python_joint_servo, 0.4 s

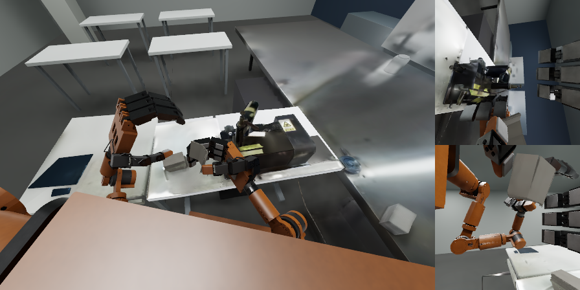R joints 93 -93 -125 -94 33 10 64, 300 115 324, -68 67 31, -29 -63 72, 83, tips -130 -40 142, -190 -138 126, -164 -165 123, -137 -191 114. L joints -70 -96 -120 114 -145 -84 -83, 364 243 351, 36 -61 -71, 89 -1 45, 87, tips -134 49 137, -179 148 125, -154 176 125, -127 200 113. Torso joints 576. Base. Head 11 51. Camera 84 11 739, 59 13 -80, 19 -98 -2
right.servo_j([1.631, -1.626, -2.175, -1.642, 0.579, 0.175, 1.119])
right.gripper.move(0.083)
right.move_thumb(-0.130, -0.040, 0.142)
right.move_index(-0.190, -0.138, 0.126)
right.move_middle(-0.164, -0.165, 0.123)
right.move_ring(-0.137, -0.191, 0.114)
left.servo_j([-1.215, -1.680, -2.089, 1.983, -2.529, -1.462, -1.445])
left.gripper.move(0.087)
left.move_thumb(-0.134, 0.049, 0.137)
left.move_index(-0.179, 0.148, 0.125)
left.move_middle(-0.154, 0.176, 0.125)
left.move_ring(-0.127, 0.200, 0.113)
torso.move(0.576)
base.move(0.000, 0.000, 0.000)
head.move(0.200, 0.898)

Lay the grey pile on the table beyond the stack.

right.servo_j([1.603, -1.758, -2.136, -1.534, 0.617, 0.318, 1.264])
right.gripper.move(0.082)
right.move_ring(-0.136, -0.190, 0.115)
left.servo_j([-1.182, -1.708, -2.079, 1.999, -2.522, -1.460, -1.410])
left.gripper.move(0.086)
left.move_index(-0.178, 0.147, 0.126)
left.move_middle(-0.153, 0.175, 0.125)
left.move_ring(-0.127, 0.201, 0.113)
